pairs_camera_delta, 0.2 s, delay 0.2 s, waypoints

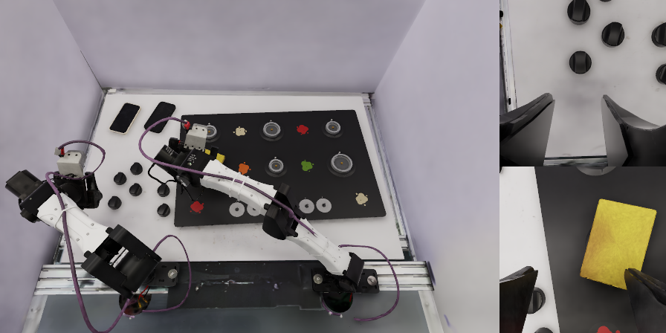R -185 -19 987, -2 -39 92, 97 20 11, 86. L -466 80 887, 1 -26 97, 100 2 -1, 46. Camera 992, 2 -50 -87

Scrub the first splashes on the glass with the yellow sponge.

R: position x=+39 y=-16 z=+36 rotation rx=-0.6 ry=+7.4 rz=+2.2 grip=+1 | L: position x=+0 y=+0 z=+0 rotation rx=-0.4 ry=-0.1 rz=-0.4 grip=+1
